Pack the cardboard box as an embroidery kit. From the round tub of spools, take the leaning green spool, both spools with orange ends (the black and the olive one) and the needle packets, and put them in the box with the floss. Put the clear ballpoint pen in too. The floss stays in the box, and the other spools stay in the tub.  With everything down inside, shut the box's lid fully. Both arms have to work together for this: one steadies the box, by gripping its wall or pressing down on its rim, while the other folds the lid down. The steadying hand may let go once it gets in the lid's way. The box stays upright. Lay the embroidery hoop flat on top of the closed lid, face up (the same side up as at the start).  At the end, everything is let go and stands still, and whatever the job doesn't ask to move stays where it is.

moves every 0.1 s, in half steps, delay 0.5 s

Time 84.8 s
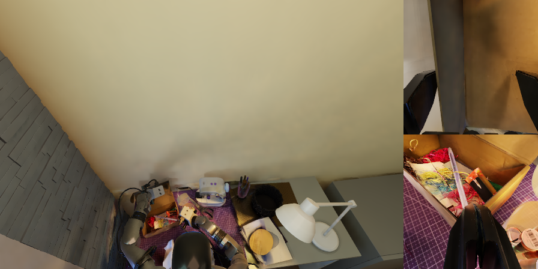C546 R460766352419547534540503591000e528740306 L422751382492578563531562427072e425707309

R506526492494500492500 L513488471492498496500
R506522492494500492500 L511492475494500498500
R506520494494500494500 L511492475494500498500
R508520494494502494500 L512490471
R508520494494502494500 L514490469494500496500
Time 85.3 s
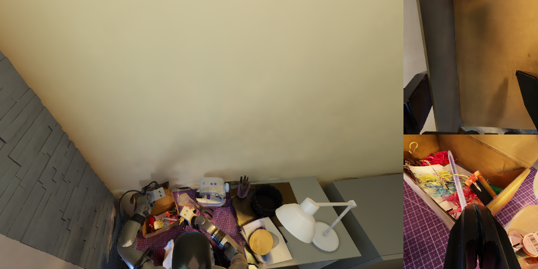C546 R459766353418545535540502592000e528741306 L423750379492577563531562428072e423706306

R508520494494502494500 L514490469494500496500
R506520492494500494500 L512490469494498496500
R506520492494500494500 L511494473494500498500
R506520492494500494500 L512496471494500498500
R508520494494500494500 L512496469494500498500
